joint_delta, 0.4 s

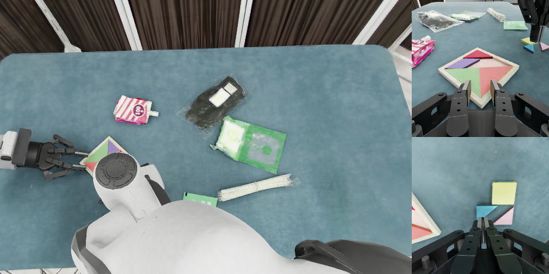R joints 37 28 15 -128 9 160 54, 334 213 45, -6 19 -98, -84 -54 -5, 1. L joints 75 52 -37 -115 -23 117 97, 454 382 27, 9 -89 -45, -99 -10 0, 29. Camera 241 -13 833, 37 4 -93, 10 -100 0

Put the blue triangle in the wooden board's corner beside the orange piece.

R513501489504496499530532 L498507506498502510502500
